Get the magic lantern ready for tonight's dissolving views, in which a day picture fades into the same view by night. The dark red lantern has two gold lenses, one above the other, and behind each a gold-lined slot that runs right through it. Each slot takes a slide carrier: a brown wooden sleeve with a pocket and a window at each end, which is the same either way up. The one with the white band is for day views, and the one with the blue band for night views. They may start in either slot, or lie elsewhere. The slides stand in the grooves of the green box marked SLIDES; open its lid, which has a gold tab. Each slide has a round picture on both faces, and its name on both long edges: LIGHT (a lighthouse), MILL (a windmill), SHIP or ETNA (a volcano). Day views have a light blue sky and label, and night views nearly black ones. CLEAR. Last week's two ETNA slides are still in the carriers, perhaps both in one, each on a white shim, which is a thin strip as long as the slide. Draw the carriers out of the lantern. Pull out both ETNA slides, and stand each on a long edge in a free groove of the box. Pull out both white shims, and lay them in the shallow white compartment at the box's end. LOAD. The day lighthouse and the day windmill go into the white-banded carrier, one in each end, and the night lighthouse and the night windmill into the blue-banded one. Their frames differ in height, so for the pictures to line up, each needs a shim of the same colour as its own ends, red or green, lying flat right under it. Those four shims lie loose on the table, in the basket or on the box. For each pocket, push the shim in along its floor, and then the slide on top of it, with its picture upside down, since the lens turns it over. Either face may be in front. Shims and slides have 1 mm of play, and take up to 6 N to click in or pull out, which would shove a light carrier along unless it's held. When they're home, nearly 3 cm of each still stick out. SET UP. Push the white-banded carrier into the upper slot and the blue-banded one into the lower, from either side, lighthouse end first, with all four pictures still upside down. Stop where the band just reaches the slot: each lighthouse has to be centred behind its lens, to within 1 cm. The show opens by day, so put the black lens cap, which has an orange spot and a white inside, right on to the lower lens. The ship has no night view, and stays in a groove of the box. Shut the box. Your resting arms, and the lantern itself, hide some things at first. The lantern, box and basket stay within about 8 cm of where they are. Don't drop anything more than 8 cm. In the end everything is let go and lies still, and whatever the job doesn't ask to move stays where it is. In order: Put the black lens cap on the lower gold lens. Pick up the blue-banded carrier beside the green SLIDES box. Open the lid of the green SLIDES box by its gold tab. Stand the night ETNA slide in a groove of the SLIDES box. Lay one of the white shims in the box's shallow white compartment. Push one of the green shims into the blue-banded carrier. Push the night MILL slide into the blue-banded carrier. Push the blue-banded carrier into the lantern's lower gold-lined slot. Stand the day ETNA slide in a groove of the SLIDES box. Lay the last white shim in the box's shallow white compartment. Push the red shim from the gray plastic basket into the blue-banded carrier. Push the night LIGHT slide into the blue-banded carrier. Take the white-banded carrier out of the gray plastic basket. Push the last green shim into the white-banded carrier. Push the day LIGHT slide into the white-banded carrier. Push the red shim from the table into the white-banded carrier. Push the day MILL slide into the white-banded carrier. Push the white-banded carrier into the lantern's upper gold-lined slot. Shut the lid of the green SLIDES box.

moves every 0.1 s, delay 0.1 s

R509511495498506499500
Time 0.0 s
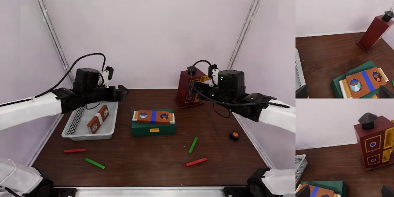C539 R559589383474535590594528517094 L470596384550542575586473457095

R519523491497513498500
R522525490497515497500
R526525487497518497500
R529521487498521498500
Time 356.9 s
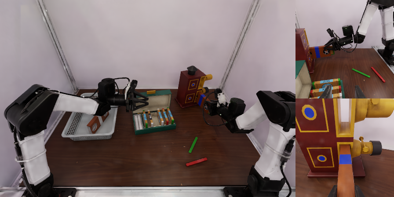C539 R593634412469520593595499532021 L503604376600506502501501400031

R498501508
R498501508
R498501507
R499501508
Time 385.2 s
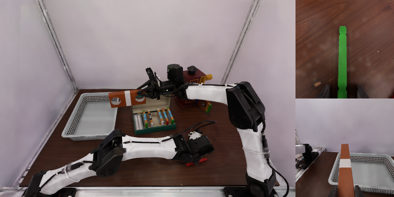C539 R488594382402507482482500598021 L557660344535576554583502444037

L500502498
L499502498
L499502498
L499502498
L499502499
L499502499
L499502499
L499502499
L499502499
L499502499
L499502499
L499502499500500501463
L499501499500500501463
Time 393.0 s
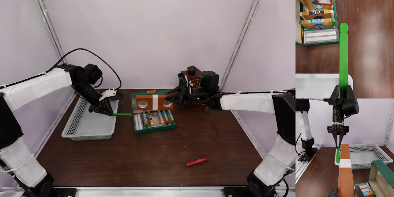C539 R523594371400508500499499600021 L460615363552586501506497400011

R520506480 L518483508508502494490
R515505482 L516483508508501494490
R511502486 L517483508508501494490
R507501488 L516483508508501494490
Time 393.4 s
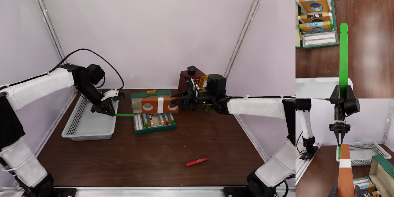C539 R527596369400508501501500600021 L462615363552585500504497400011

R505501489 L518483508507501495490
R504502489 L518483508507501495490
R504502489 L517484508507501495490
R504502489 L516485507508501495490
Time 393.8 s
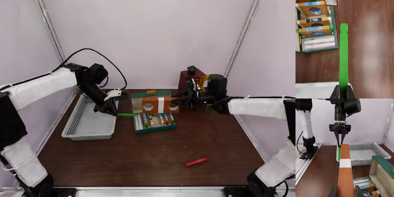C539 R528596368400508501501499600021 L466615363552585499502497400011

R504501491 L512484507508501495490
R503499494 L510484509508500495490
R501499497 L508484510508500495490
R500501499 L507484510508500495490
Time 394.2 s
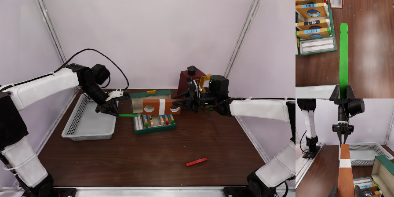C539 R529595366400508499498498600021 L467615362553585498502497400011

R500502500 L507484509508500495490
R500502501 L507483509508500495490
R500502501 L506484508508500495490
L505487505506500496490
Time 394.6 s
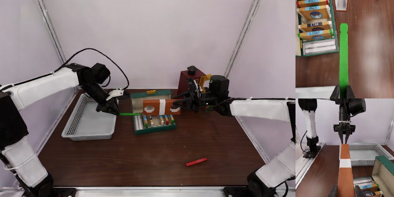C539 R529595366400508498498498600021 L468613364554584501502500400011

L503490502504500497490
L501492499503500498490
L500493498
L499496497
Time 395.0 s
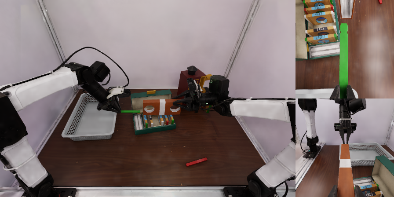C539 R529595366400508498498498600021 L469611365556583505502504400011

L499500498
L500503498
L500505499
L500505499
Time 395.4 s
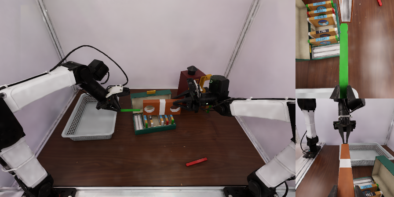C539 R529595366400508498498498600021 L469610365557582506502505400011

L499504499
L499504499
L499504499
L499504499
L499504499
L499504499
L499504499
L499504499
L500503499
L500502500
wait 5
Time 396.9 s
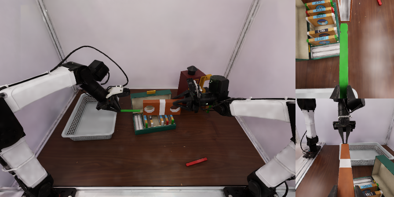C539 R529596366400508498498498600021 L469611365556582505502505400011

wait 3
R500499500500501501490 L503499500
R500499501500500502490 L506499500
R501498501501500503490 L509499501499501500490
R501497502502500503490 L510498501
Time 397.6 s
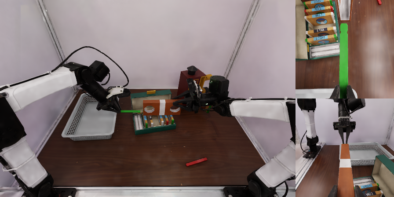C539 R529596366400507499499499600021 L470612365556583504502503400011

R501496501502500503490 L508496502
R501495499 L506492502
R500496499 L504490502
R500497498 L503490502
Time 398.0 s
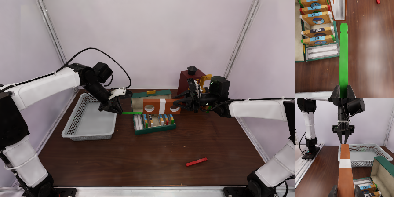C539 R529596367400505499499498600021 L471613364555583502501501400011

R500498499 L503491502
R500499498 L503491502
L503492502
L502495502
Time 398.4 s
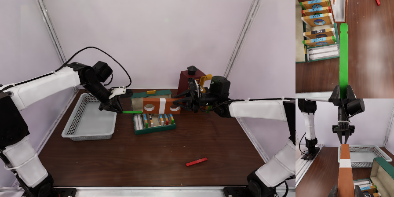C539 R529595367400505499499497600021 L472611365556583503501502400011

L501497501
L500499500
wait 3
R500500498
R500500497
R500499497
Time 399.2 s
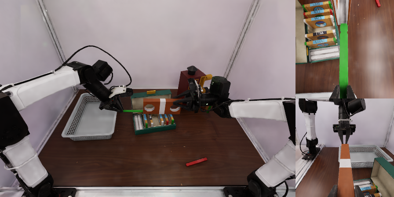C539 R529596366400505499499498600021 L472611365556583503501503400011

R500498497
R500497498
R500497498
R500496498
R500496498
R500496498
R500496498
R500496499
R500497499
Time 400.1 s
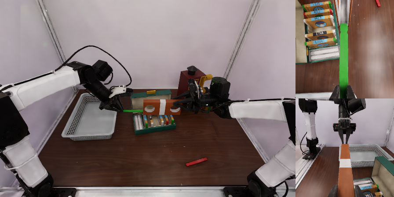C539 R529596366400505499499498600021 L472611365556583503501503400011

R500498500
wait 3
L502500500
L504500501500499501490
L506500501
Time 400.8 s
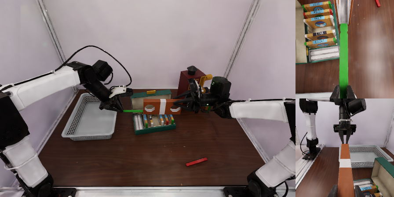C539 R529595366400504499499497600021 L472611365556583503501503400011

L507500502
L507499504
L509499504501500500490
L508499505
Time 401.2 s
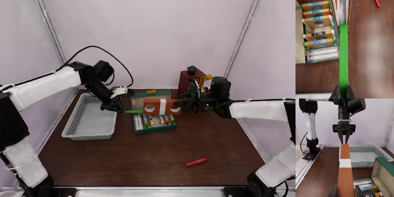C539 R529595366400505499499498600021 L473611364555583503502502400011

L508498505
L508498505
L508498505
L507498505
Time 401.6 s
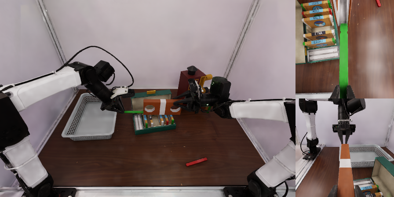C539 R529596366400505499498498600021 L473611364555584503502503400011

L507498505
L505499504
L503502503
L500502502
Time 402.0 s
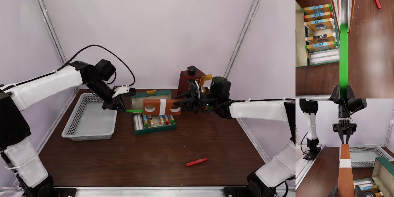C539 R529596366400505499498498600021 L475610365555583504501504400011

hold
hold
hold
hold
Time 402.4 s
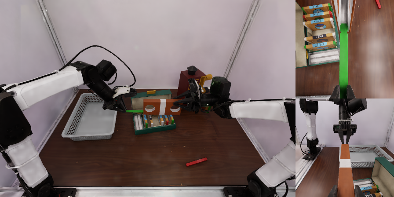C539 R529595366400505499499497600021 L476611365556583503501503400011

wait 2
L503501500
L505503501500500498490
L508504502
L507505503500500497490
L508507501
L509508500498499500490
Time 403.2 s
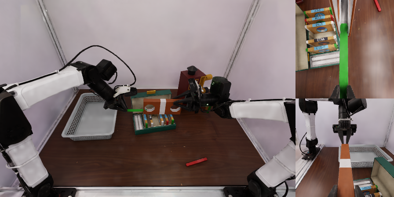C539 R529595366400505500499497600021 L477610366558581504501504400011

L508509499
L508509498498499501490
L508507499
L508505499
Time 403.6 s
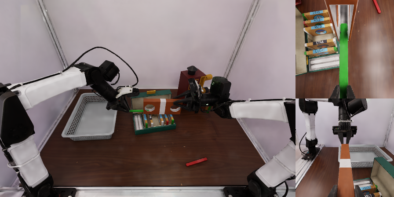C539 R529595366400505500499497600021 L480611366558581503500504400011

L509506499
L509506500
L508505500
L508504501
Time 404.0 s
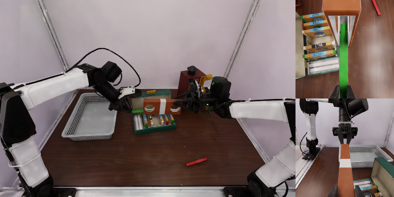C539 R529595366400504499499497600021 L483612365559581502500503400011

L508503501
L508503501
L508503501
L508504501500498502490
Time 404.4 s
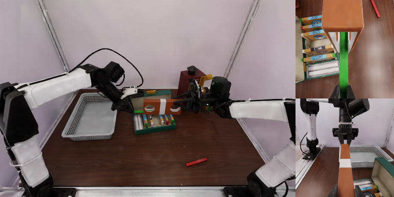C539 R529595366400504499499497600021 L485612365559581502500502400011

L508503501500498502490
L508503501500498502490
L508503502
L508503502
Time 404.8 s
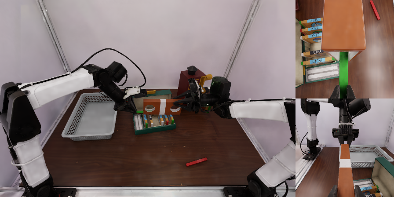C539 R529595366400504499498497600021 L488612365559580502500502400011

L506503502
L506502502501498501490
R500499500 L506501502501499500490
R499499499 L508500502
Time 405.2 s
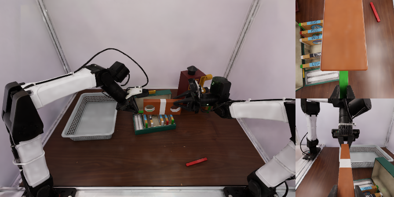C539 R529595366400504499499497600021 L490612365560580502500502400011

R499499499501499500490 L509499502502500499490
R499499499 L511499501
R499499498 L510499501502500498490
R499499499 L512498500
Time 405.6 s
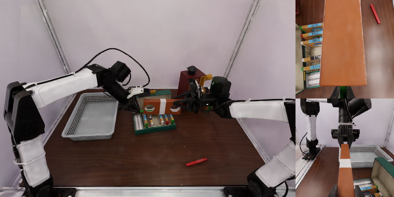C539 R529595366400504499499497600021 L492612366561580502500503400011

R498499498 L513498500502501498490
R498499498 L514498500
R498499498 L513498500
R498499498 L513498499
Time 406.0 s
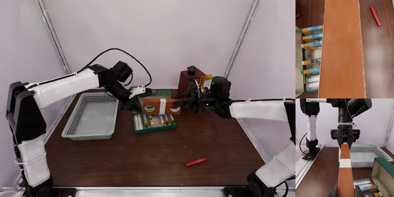C539 R529595366400505499499498600021 L494612366561579502500503400011

R498498497 L514498499
R498498497 L514498499502501498490
R498497497 L514498499502501497490
R498497497 L514497499502502497490
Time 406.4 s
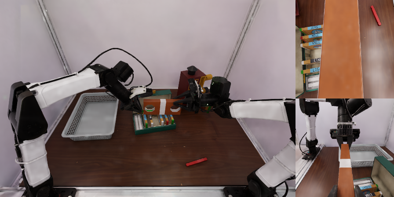C539 R529596366400505500499498600021 L494612366560580502500502400011

R498497497 L514497499502502497490
R498497497 L514497499502502497490
R498497497 L514498499502502497490
R498497497 L514497499502502497490
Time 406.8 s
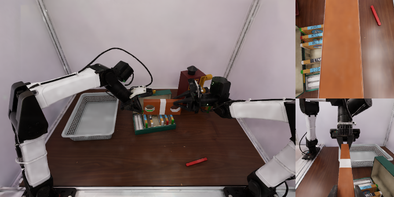C539 R529596366400505500499498600021 L494612366560580502500502400011

R498497497 L514498499502502497490
R500498499 L505502498501500500490
R501498500501500500490 L497506498500499504490
L498505499500499503522
L499505499501499503522
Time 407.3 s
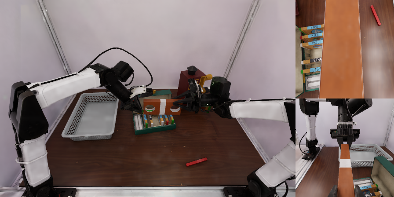C539 R529596366400505500499498600021 L494612366560580502500502400012

L500505499501500502519
L499504499
L486505500
L473505501501498503500
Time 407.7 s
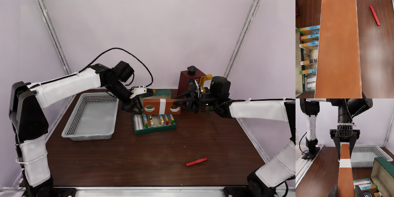C539 R529595366400505499499497600021 L494612365560580501499502400032

L466505502504491500500
L462501504508484496500
R501494514499506500490 L471497500511480494500
R501488529499513500490 L484495500512477493500
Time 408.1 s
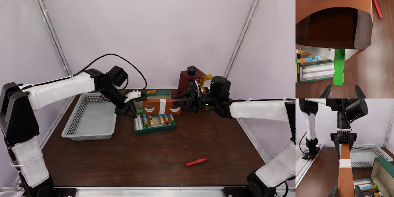C539 R529595366400505499499497600021 L485616363559580506508502400032

R501487533498515500490 L493497503511480494500
R502487541497519499490 L496504503509478494500
R504490546494522499490 L498506502509477494500
R505494544493521498490 L496505503509478495500
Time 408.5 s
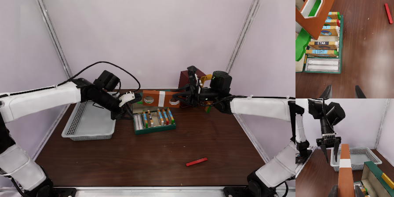C539 R528588374401504511511494599021 L483618361561576522524508403032

R507489543494521500490 L496501503511475493500
R507487542496519501490 L495500505512472492500
R507493534496515501490 L494504502512469491500
R505499526496510500490 L495503503513467490500
